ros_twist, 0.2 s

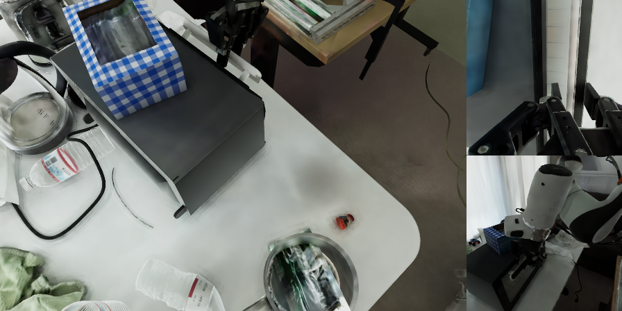R 444 319 199, 35 5 -94, -93 -12 -35, 30. Camera 685 651 610, -26 -36 -89, -79 62 -2

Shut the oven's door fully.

twist: {linear: {x: 0.000, y: 0.000, z: 0.000}, angular: {x: 0.00, y: 0.00, z: 0.00}}
gripper: {position: 0.030}
